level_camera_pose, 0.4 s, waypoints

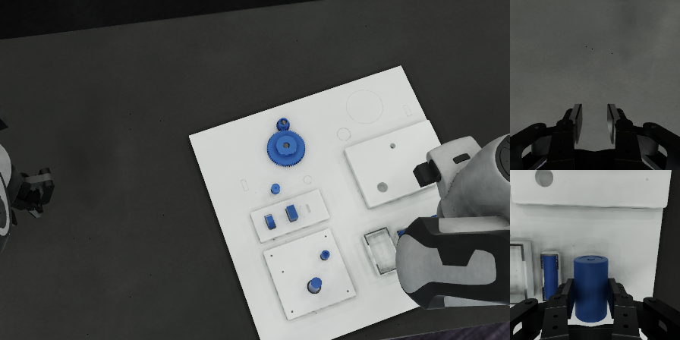R 282 960 221, 0 100 -1, 93 1 36, 31. L -309 826 221, 0 100 0, 94 0 35, 26. Camera 1007, 0 95 32, 100 0 0
R571740305500600499593501536031 L423707305500600500594500535026

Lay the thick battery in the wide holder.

R558728302500600501594500534000
